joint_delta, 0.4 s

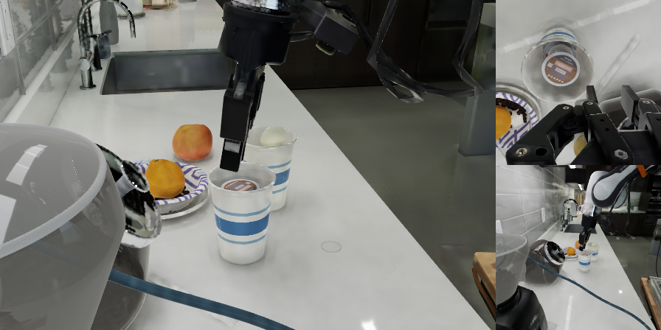R joints -46 -11 35 -142 17 141 -17, 492 -78 166, 18 5 -98, 9 99 6, 32. Camera 450 498 413, 4 -91 -41, -100 -4 0

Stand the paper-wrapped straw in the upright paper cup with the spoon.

R495579574529411509786499
